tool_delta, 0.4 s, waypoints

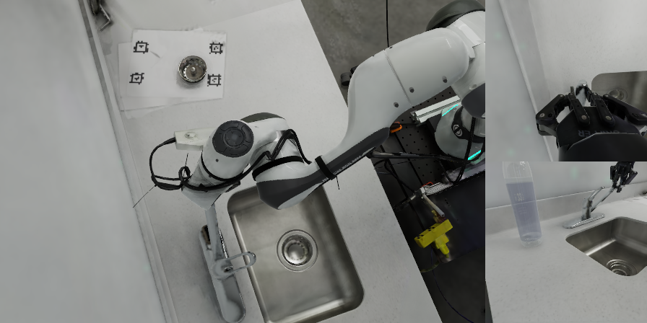R -90 1066 244, -22 97 -6, 95 23 20, 32. Camera 1193, 0 96 29, 100 0 0

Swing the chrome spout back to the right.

R518454510498497478507
